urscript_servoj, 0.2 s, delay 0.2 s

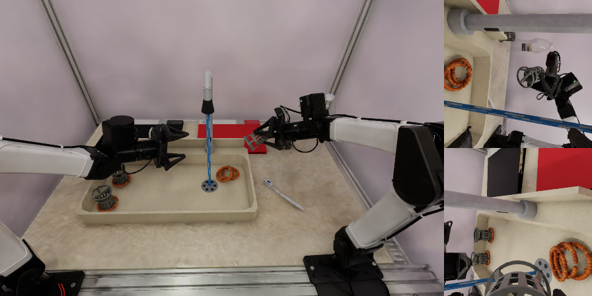R joints 9 85 57 -12 -46 39, 361 -216 192, 41 80 -44, 11 -52 -85, 45. L joints -40 93 49 30 27 -85, 313 39 199, 38 -90 -21, 11 -19 98, 78. Camera -199 -35 638, 75 -7 -66, -7 -100 2
servoj([0.1632, 1.4791, 0.9926, -0.2111, -0.8044, 0.6791]) # right
rq_move(130) # right
servoj([-0.6934, 1.6312, 0.8589, 0.5266, 0.4629, -1.4840]) # left
rq_move(38) # left

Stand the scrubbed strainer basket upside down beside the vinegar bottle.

servoj([0.0626, 1.5943, 1.1435, -0.5127, -0.5963, 0.3043]) # right
rq_move(255) # right
servoj([-0.5599, 1.5458, 1.0545, -0.2570, 0.4799, -1.2213]) # left
rq_move(36) # left
